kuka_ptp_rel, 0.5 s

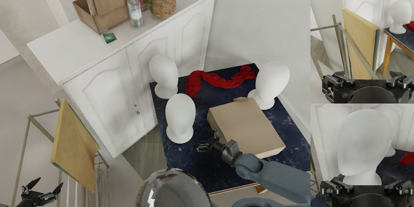R joints -98 10 28 126 61 4 11, 438 -219 144, 80 44 -41, 48 -88 0, 103. L joints 129 -51 -111 -122 -52 34 52, 302 457 275, 76 -30 -57, -38 -93 -2, 103. Camera -8 8 1117, 58 -4 -82, -17 -98 -8

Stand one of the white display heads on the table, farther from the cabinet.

R: PTP_REL {A1 10.32, A2 8.79, A3 -10.75, A4 -3.34, A5 -7.45, A6 -0.63, A7 -0.70}
